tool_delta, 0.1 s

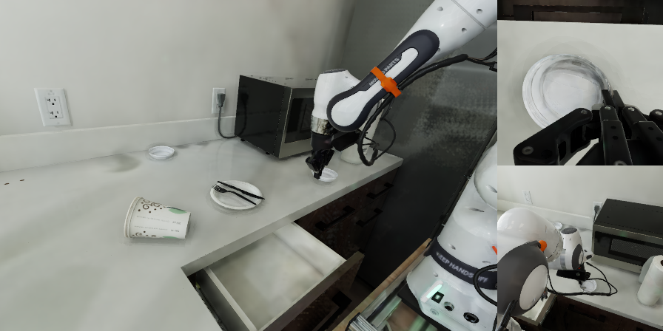R 284 360 751, 14 99 9, -75 16 -64, 5. Camera 396, 5 42 90, 99 -11 0

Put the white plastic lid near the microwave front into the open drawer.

R499493460500498500495
